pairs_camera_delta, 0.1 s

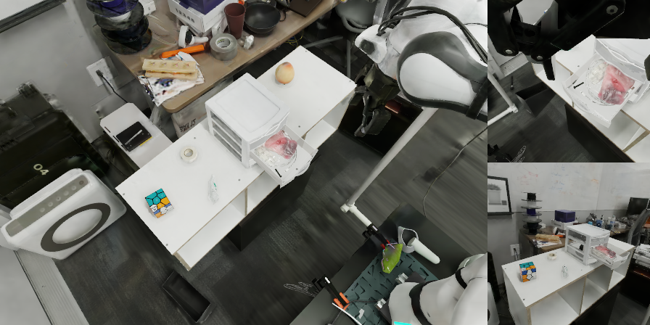R 261 -101 746, -16 49 86, 2 -87 50, 88. Camera 959, 0 -45 -89

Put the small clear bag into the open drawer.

position x=-82 y=-17 z=+41 rotation rx=+5.0 ry=-7.8 rz=-24.0
